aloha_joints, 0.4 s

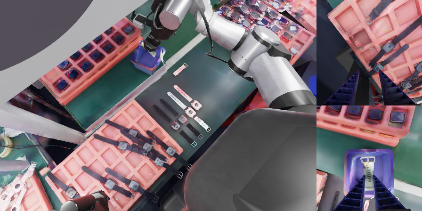R joints -61 -52 29 -70 -65 77 -87, 565 -286 203, 43 16 -89, 30 -95 -3, 18. L joints -16 66 -12 -144 73 105 -32, 207 249 167, 0 0 -100, 87 -49 -1, 44. Camera 176 39 862, 24 -23 -94, -70 -71 0
[-0.282, 1.149, -0.213, -2.505, 1.269, 1.836, -0.560, 0.42, -1.071, -0.916, 0.509, -1.215, -1.131, 1.349, -1.520, 0.18]

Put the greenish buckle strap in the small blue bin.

[-0.282, 1.149, -0.213, -2.505, 1.269, 1.836, -0.560, 0.42, -0.976, -0.857, 0.546, -1.172, -1.081, 1.202, -1.588, 0.00]
